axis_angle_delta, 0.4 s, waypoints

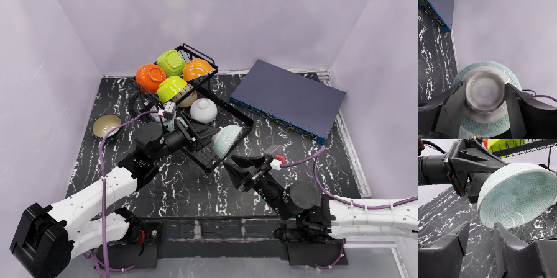R 147 -25 273, 75 65 13, 66 -72 -22, 30. L 244 23 269, 59 -81 -7, -9 -16 98, 48. Camera -126 25 850, 51 2 -86, 0 -100 -2

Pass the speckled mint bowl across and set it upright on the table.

right position: 2.2 2.6 -0.1; rotation: 0.05 0.05 1.00 2.6; gripper: 2.4
left position: 0.1 0.0 -0.2; rotation: 0.88 0.45 0.17 0.5; gripper: 3.2
